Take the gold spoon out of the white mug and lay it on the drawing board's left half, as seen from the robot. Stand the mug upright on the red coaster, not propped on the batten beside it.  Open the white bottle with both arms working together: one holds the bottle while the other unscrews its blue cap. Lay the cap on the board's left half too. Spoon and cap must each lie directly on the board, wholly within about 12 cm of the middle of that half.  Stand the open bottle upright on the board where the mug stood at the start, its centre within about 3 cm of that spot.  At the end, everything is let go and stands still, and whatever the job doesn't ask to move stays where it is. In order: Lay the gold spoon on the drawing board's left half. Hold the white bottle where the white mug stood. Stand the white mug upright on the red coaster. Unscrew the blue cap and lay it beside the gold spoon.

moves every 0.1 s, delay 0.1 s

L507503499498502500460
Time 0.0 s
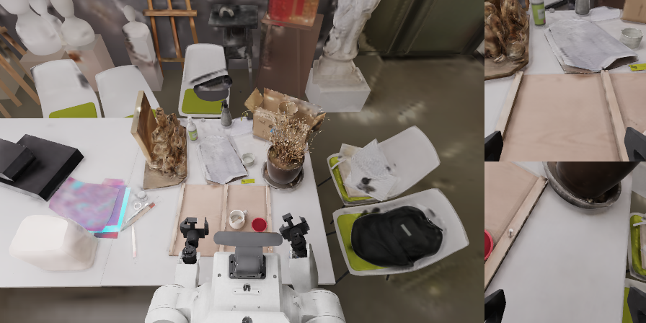C555 R569831385499560580589463528090e571825237 L448829389501533594600502498090e449821229

R503498500 L516506500497505500460
R503499500 L527510499494508500460
R502499500 L536514498492510500474
R502499501 L535512500493510500489
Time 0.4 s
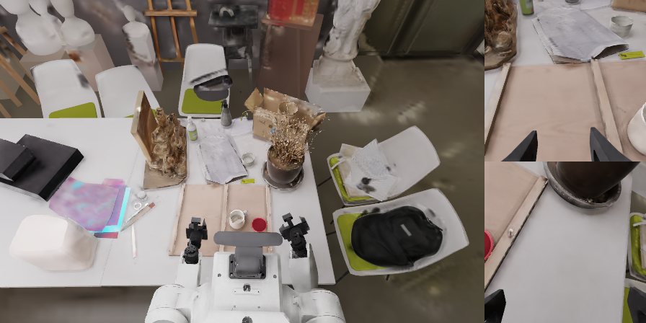C555 R569831385499560580589463528090e571825237 L457833387509541591599501489030e448822230

R502499501 L532512501493510501500
L532515500492511502500
L535515500492512502500
L521509501496507502500
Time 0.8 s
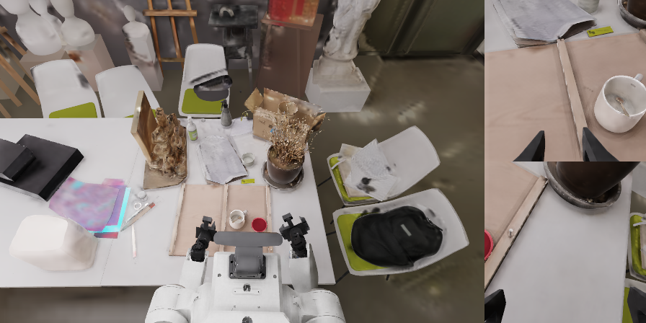C555 R569831385499560580589463528090e571825237 L471839386521552583597500475028e444823234

L519511504496506502500
L526518504493509502500
L532521504491512502500
L525517508493510503500
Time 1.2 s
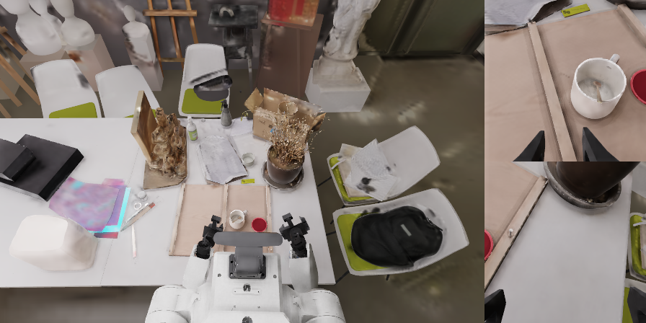C555 R569831385499560580589463528090e571825237 L481845386530560575593499464028e441825240

L515516510495508503500
L511516510496506503500
L510514507497505502500
L510511504497505502500
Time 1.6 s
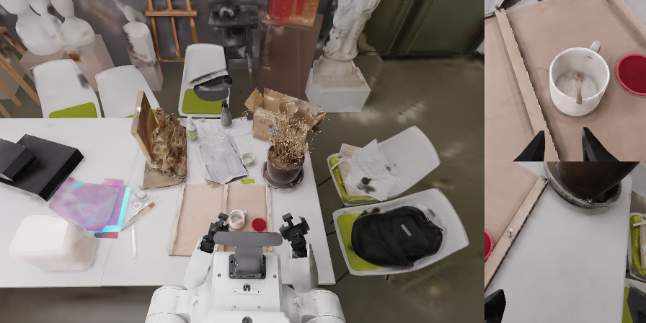C555 R569831385499560580589463528090e571825237 L486851389533565568590500456028e438827248

L508509503498504501500
L505507504499503501500
L504507503498503501500
L506507502498503501500
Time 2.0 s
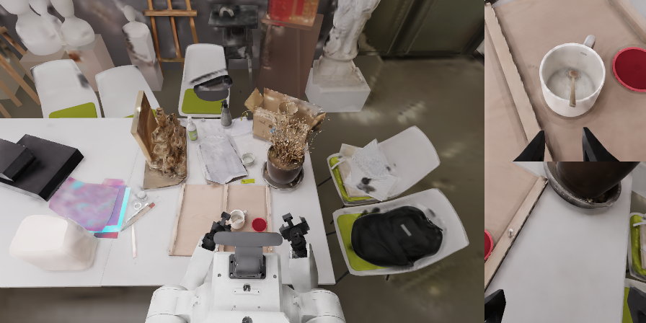C555 R569831385499560580589463528090e571825237 L488854390535568565588499453028e437827251

L506506503499503501500
L505507503499503501500
L504505502
L502502501
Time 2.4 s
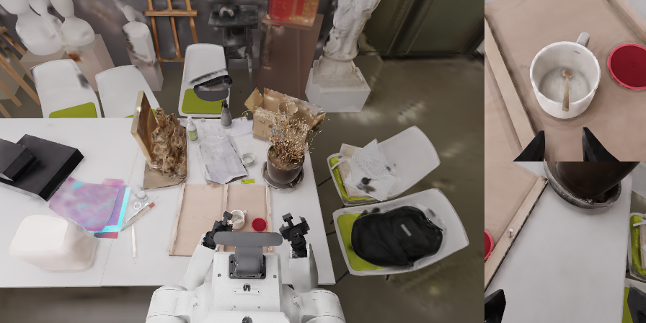C555 R569831385499560580589463528090e571825237 L489856391536569563587499451028e436828254

L502501500
L502502500
L502501500
L502501500
hold
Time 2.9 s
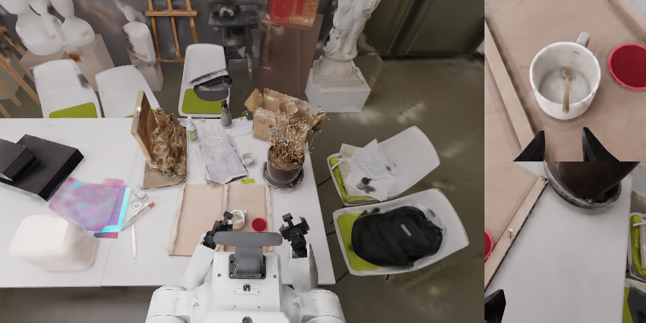C555 R569831385499560580589463528090e571825237 L490856391537569563587499450028e436828255

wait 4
L502507503
L505513507500501500500
L507517511500502500500
L508516514
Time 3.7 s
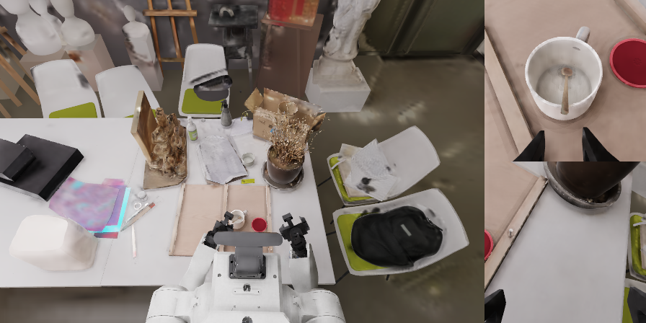C555 R569831385499560580589463528090e571825237 L491861393537570561586500449028e436828257

L507512513
L506509511
L505504505500500500472
L502500503500500500472
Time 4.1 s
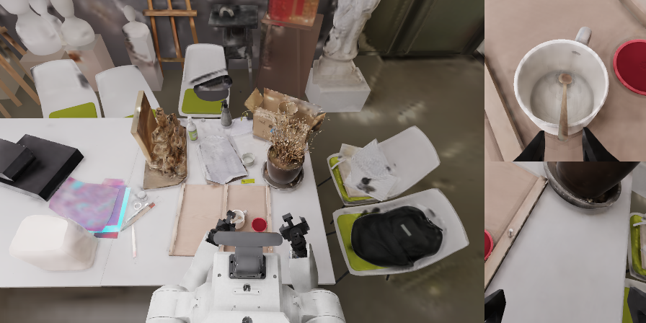C555 R569831385499560580589463528090e571825237 L494866397538570561585500448013e437829260

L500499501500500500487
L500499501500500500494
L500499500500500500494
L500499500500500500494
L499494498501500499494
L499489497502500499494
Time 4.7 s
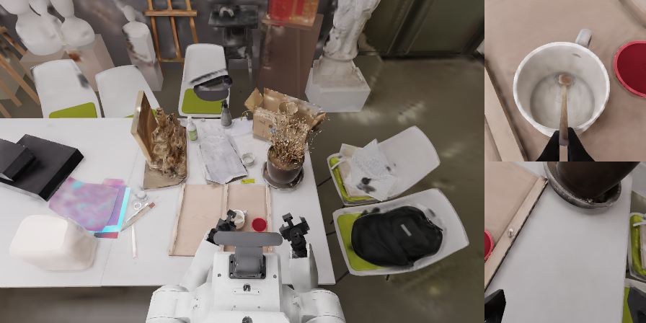C555 R569831385499560580589463528090e571825237 L494865397538569561585500448006e437829260

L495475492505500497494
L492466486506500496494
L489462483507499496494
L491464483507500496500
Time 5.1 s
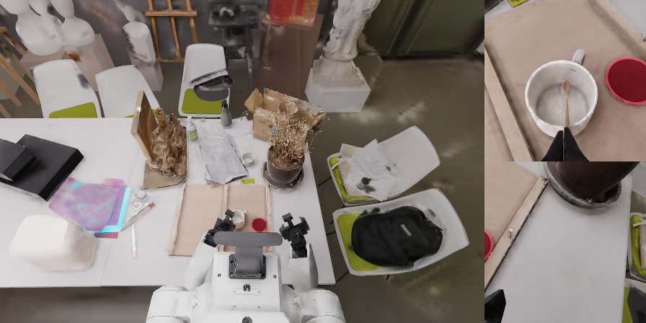C555 R569831385499560580589463528090e571825237 L491851394540562567585501448000e435828255

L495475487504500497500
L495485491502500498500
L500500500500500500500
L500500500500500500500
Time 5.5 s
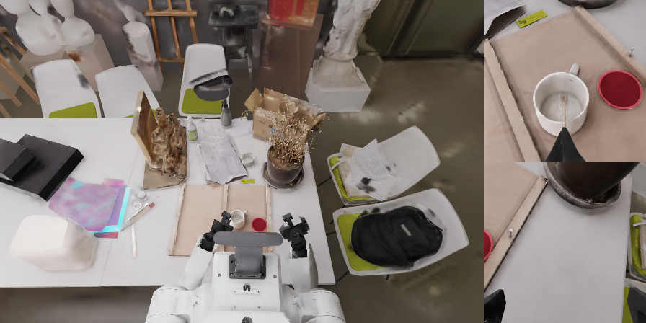C555 R569831385499560580589463528090e571825237 L490844391542558570585500448000e433826250

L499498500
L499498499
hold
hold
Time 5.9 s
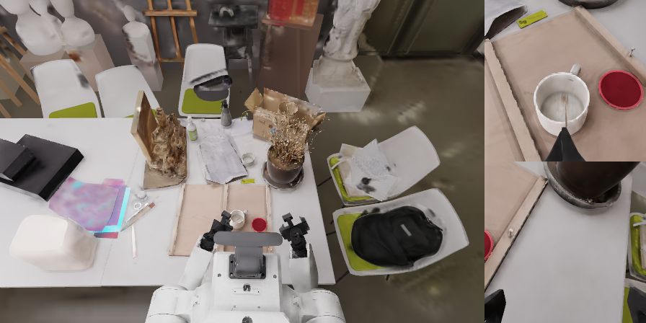C555 R569831385499560580589463528090e571825237 L490844391542558570585500448000e434827251

hold
L501508501498499501528
L502516502495499503528
L504527504492498504520
L506529506493498504500
L506526507494498503500
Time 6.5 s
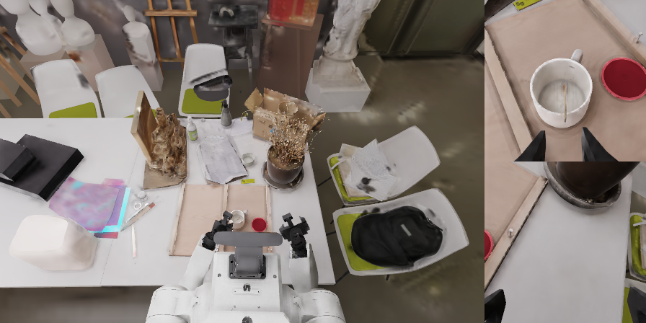C555 R569831385499560580589463528090e571825237 L491853392538565566587500450027e436827253

L505520504495498503500
L504515506497499502500
L505512507
L503510508
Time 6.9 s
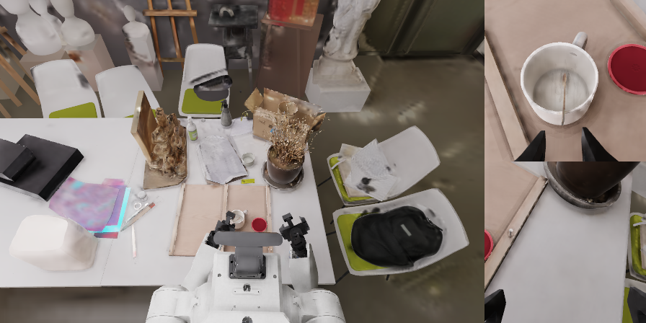C555 R569831385499560580589463528090e571825237 L493860393535570562587500451027e439828256

L503508506
L503505504
L504504504
L503505505
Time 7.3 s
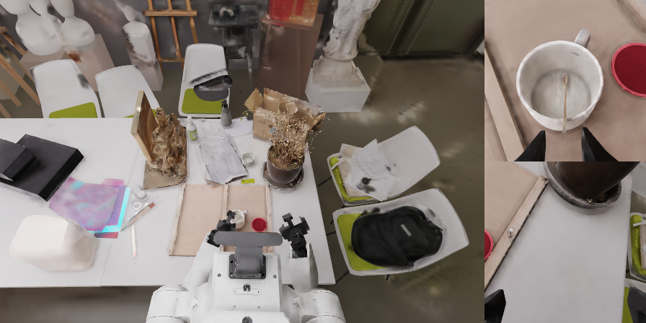C555 R569831385499560580589463528090e571825237 L494863395535570562587500451027e440829258

L504505506
L504504505
L503502503501500500495
L501501501501500500495
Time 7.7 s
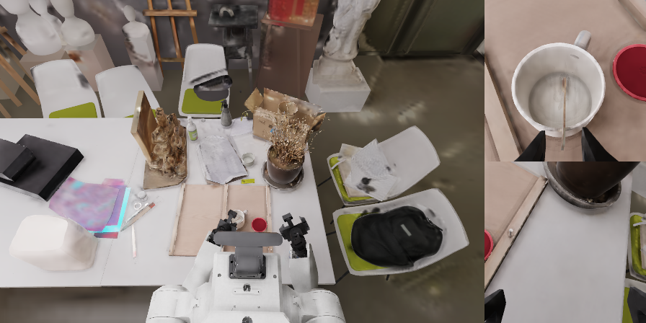C555 R569831385499560580589463528090e571825237 L495864397535570563587500451025e441829260

L500501500500500500490
L500501500500500500490
L500501500500500500491
L500501499500500500493
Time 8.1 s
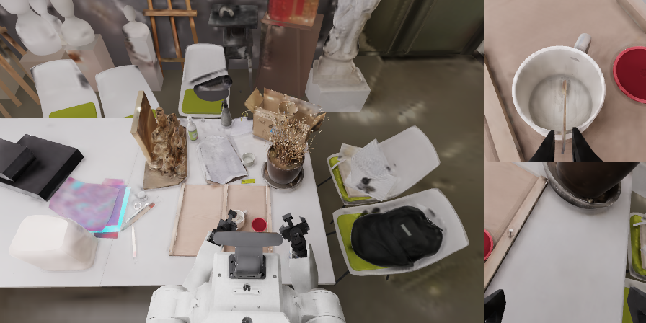C555 R569831385499560580589463528090e571825237 L495864397535569563587500451010e441829260

L500501500500500500495
L500500500500500500495
hold
hold
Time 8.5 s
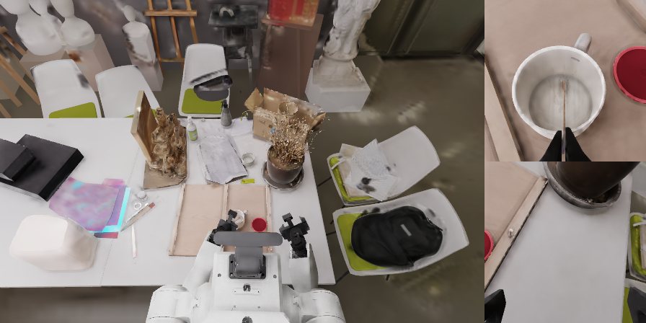C555 R569831385499560580589463528090e571825237 L495864397535569563587500451003e440829259

hold
L500500500500500500505
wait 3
L499495498
L498489496502500499500
L496475492505500497500
L493466486506500496500
L490462484507500496500
L491461485507500497500
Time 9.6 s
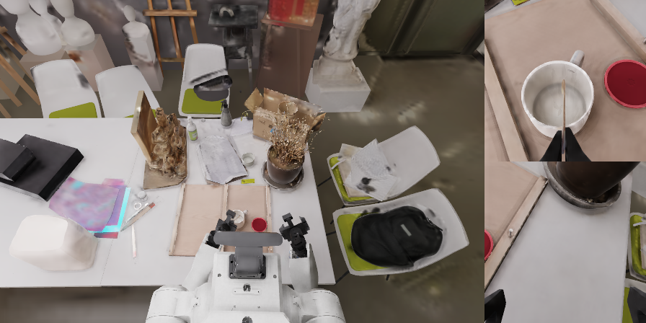C555 R569831385499560580589463528090e571825237 L493851394538562569587500451003e439828254

L494472488505500497500
L496482491503500498500
L497494496
L499499498
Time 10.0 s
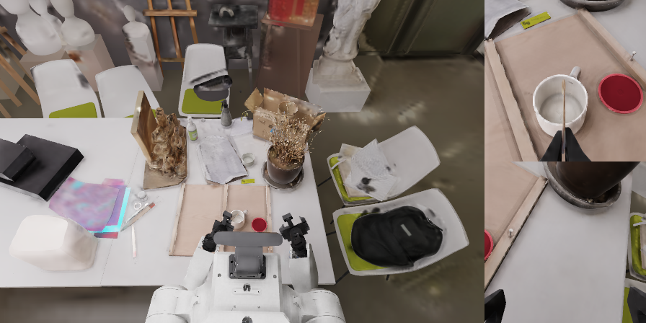C555 R569831385499560580589463528090e571825237 L491843390540558571587500451003e437827249

hold
hold
L492502501502500499500
L486505503503499498500
L474511505505497498500
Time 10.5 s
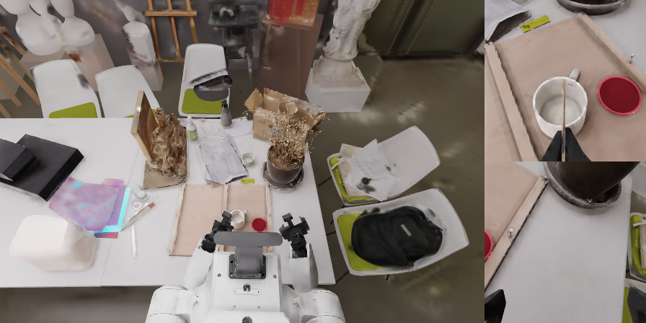C555 R569831385499560580589463528090e571825237 L489843391541554573587500451003e436826247

L469517505506497497500
L471517503505498497500
L470517503505498498500
L469515506507497497500
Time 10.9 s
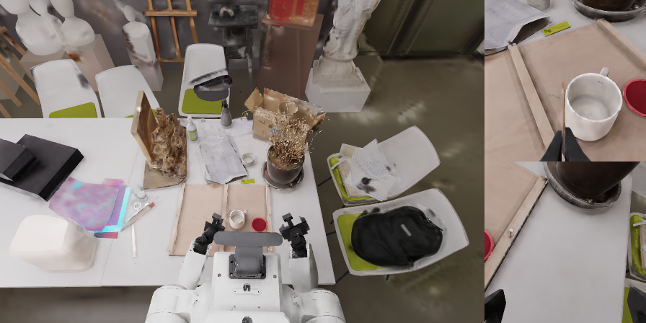C555 R569831385499560580589463528090e571825237 L478848394540546579589500455003e433825244

L466516506507497497500
L479513502503498498500
L480512502503498498500
L475511506507498497500
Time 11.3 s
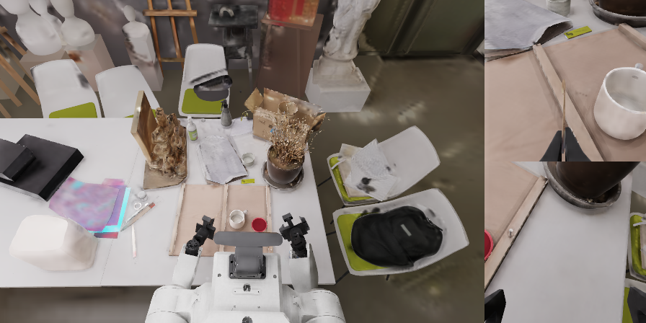C555 R569831385499560580589463528090e571825237 L467852397539537584591501458003e431824243

L468518506507497497500
L476515503503497499500
L481515503503499499500
L479516505505499498500
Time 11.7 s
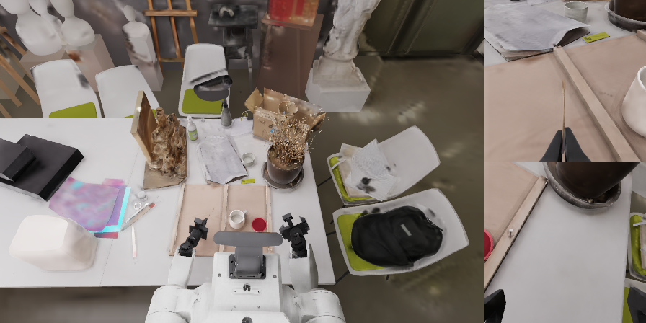C555 R569831385499560580589463528090e571825237 L458857399538529588592501461003e430824244

L471524506505498498500
L477514506503498499500
L484512506502499499500
L486513507503499499500
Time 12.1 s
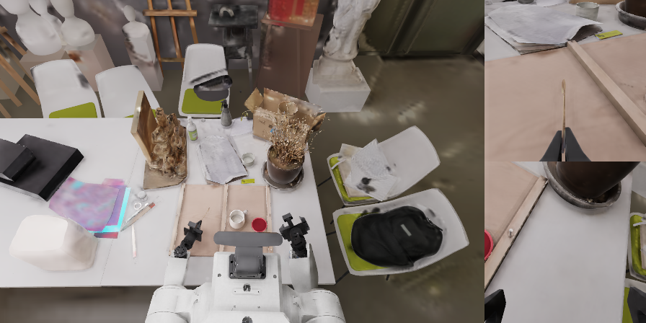C555 R569831385499560580589463528090e571825237 L449865400536524590593501463003e430824246

L484518506502499499500
L486516504
L490508503
L493505504502499500500
